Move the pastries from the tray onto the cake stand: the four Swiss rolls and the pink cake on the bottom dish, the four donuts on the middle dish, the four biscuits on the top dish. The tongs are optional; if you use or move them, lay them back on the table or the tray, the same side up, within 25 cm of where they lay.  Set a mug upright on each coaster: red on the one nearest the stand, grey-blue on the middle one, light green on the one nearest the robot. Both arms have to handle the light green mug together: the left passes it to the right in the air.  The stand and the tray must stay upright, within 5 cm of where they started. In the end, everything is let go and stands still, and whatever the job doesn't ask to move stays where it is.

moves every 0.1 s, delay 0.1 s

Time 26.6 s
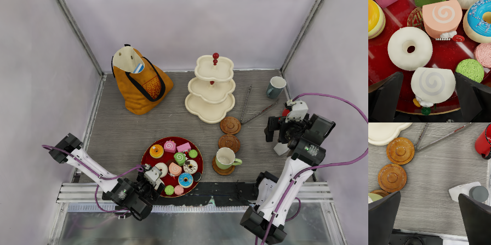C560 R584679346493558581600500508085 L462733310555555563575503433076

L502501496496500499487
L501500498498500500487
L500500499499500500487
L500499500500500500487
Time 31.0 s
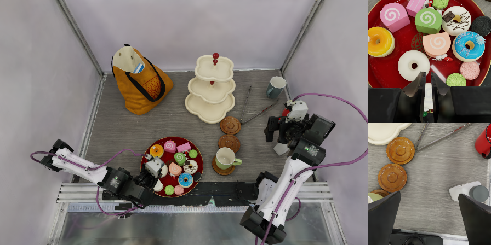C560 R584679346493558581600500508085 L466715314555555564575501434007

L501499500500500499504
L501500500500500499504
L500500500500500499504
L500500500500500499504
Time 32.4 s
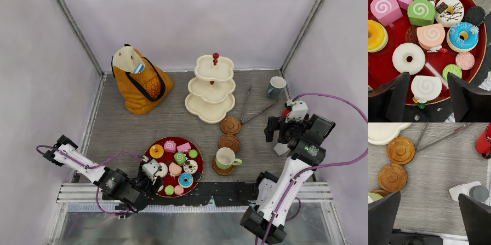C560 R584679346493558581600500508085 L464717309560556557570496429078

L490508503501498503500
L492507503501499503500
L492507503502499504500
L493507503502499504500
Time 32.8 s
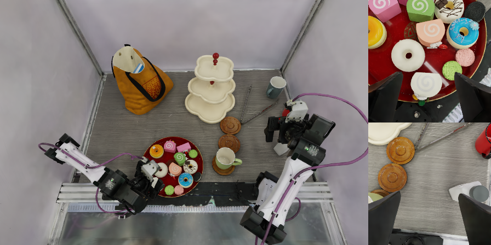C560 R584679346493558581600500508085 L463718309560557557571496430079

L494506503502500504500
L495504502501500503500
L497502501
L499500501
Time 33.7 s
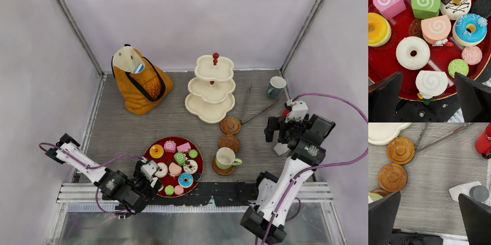C560 R584679346493558581600500508085 L461719310558557558571499430079

hold
hold
L502508495497494498500
L502516491494488496500
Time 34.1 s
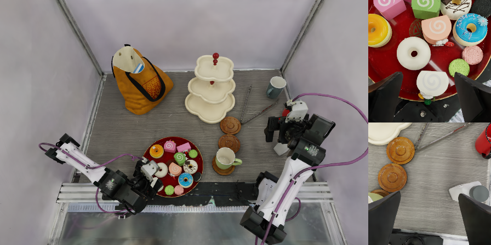C560 R584679346493558581600500508085 L461719310558557558571500430079

L503525491495489497500
L503529493497493498500
L504525496497496495500
L506521495497498495500
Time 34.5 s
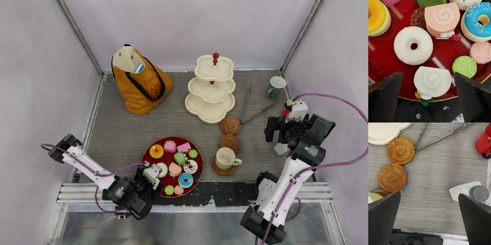C560 R584679346493558581600500508085 L460728309550560562576503436079

L504517496498499496500
L502515498500499498500
L501510499
L502504498
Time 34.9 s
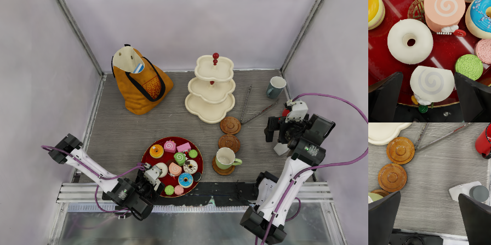C560 R584679346493558581600500508085 L460733309550560562577502436079

L503500498499500496500
L503499498499500497500
L502499499
hold
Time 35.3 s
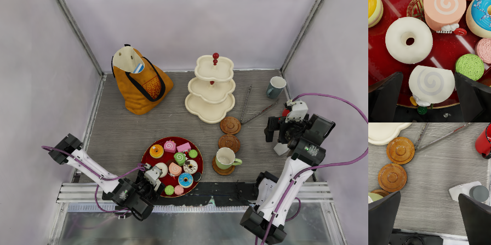C560 R584679346493558581600500508085 L460734309551560562577500436079

L501500500500500498494
L501500500500499499494
L501499500500499499487
L501499500501499499487
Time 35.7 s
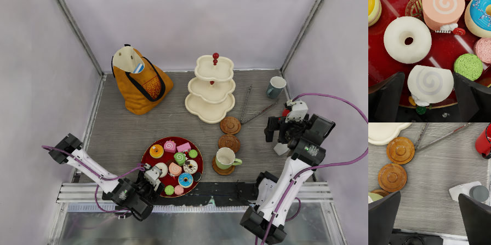C560 R584679346493558581600500508085 L460734309551560562577500436071

L501499500501500499487
L501498501501500499487
L501498501501500499487
L500498501500500500487
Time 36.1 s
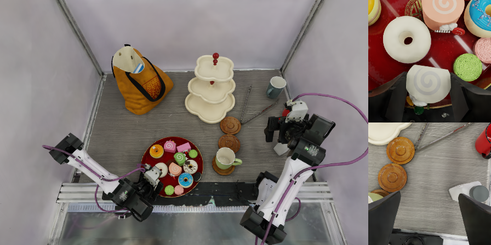C560 R584679346493558581600500508085 L461734308552559562577499436057

L500499501500500500487
L500499501500500500494
L500500501501500501494
L499500500501500501494
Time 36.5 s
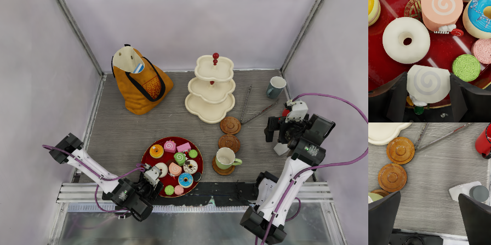C560 R584679346493558581600500508085 L461733308552559561577498436056

L499500500501500501504
hold
hold
hold
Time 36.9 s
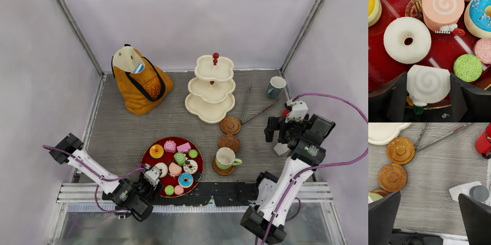C560 R584679346493558581600500508085 L461734309552559562577499436056

hold
L498492501500500501500
L496486503501500502500
L496479503
L496476503
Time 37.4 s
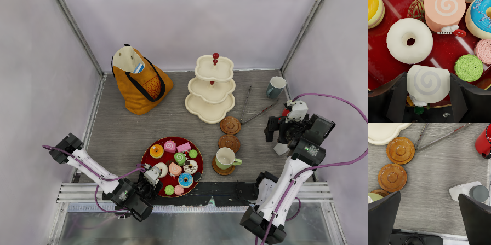C560 R584679346493558581600500508085 L460731309551559563577501437056

L497474502501501503500
L496473503502501503500
L500472501502503504500
L504472500502505504500
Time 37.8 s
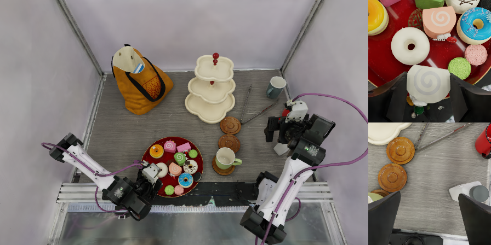C560 R584679346493558581600500508085 L461723308552559562577498436056

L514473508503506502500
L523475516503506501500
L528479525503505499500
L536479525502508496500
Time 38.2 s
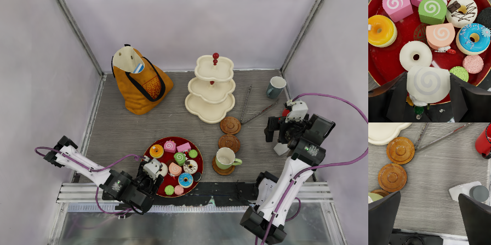C560 R584679346493558581600500508085 L464716315549557566579501439053

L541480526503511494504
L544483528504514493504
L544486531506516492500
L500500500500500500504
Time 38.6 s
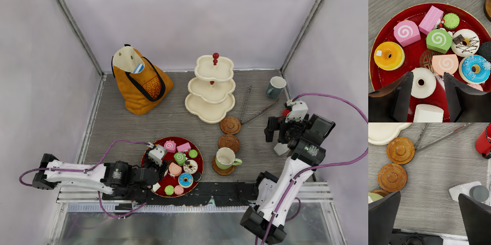C560 R584679346493558581600500508085 L471711327549552569581500442045

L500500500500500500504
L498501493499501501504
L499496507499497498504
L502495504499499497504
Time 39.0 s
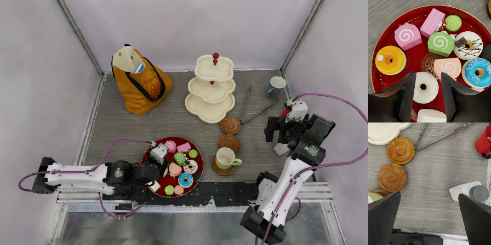C560 R584679346493558581600500508085 L469712328547553570582503443037

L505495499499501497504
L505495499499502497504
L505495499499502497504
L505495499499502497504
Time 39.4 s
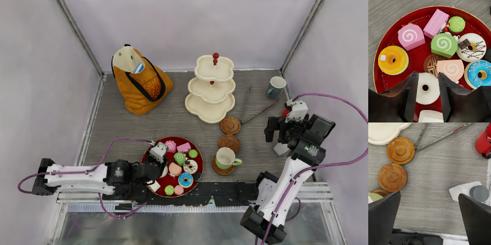C560 R584679346493558581600500508085 L469712328547553571582502443029

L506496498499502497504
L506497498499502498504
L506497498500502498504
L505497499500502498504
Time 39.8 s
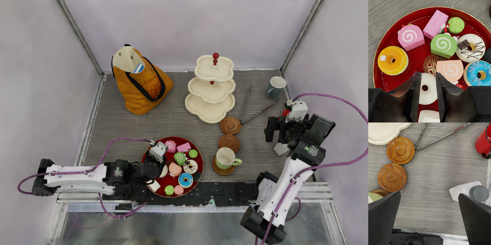C560 R584679346493558581600500508085 L470712328548553570582501443021

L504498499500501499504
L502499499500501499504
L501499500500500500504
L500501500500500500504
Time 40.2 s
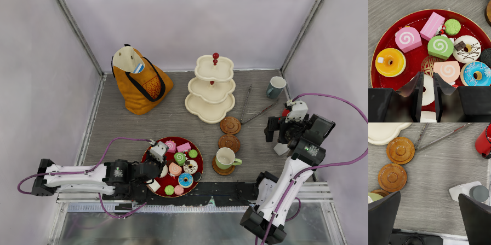C560 R584679346493558581600500508085 L471711327550552569581500442012

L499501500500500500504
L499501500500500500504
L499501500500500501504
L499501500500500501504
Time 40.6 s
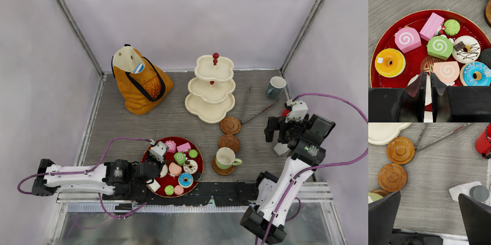C560 R584679346493558581600500508086 L471711327550552569581500442005

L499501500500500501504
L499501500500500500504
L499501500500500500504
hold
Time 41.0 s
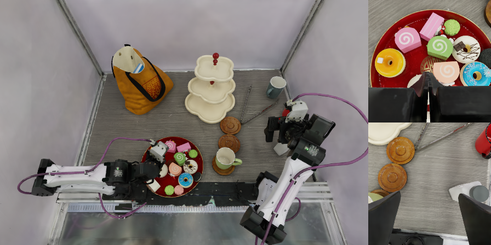C560 R584679346493558581600500508086 L471711327550552569581500442000

L491509489493502506525
L483516478486504511525
L475518463477506517540
L470519453471507520540
L471518450472507521540
